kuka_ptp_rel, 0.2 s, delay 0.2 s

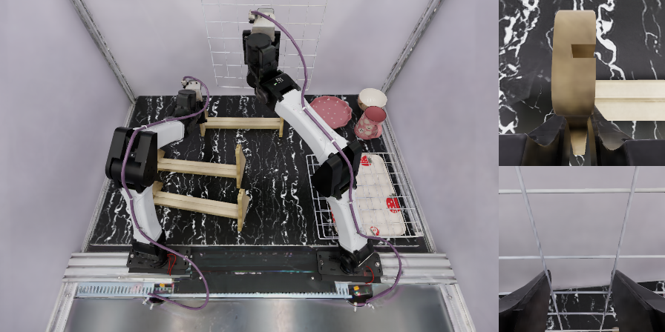R joints 38 129 138 -11 41 0, 555 -13 383, 100 -5 -2, -5 -100 2, 48. L joints -10 116 75 11 -8 -6, 548 231 94, 87 -1 -49, 0 -100 2, 13. Camera -142 -5 854, 51 3 -86, 4 -100 -1

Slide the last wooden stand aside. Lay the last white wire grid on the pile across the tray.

R: PTP_REL {A1 -0.06, A2 0.00, A3 -0.05, A4 0.07, A5 -0.06, A6 0.00}
R: GRIP(6.3)
L: PTP_REL {A1 3.06, A2 0.33, A3 0.76, A4 -0.72, A5 1.68, A6 0.71}
L: GRIP(0.0)
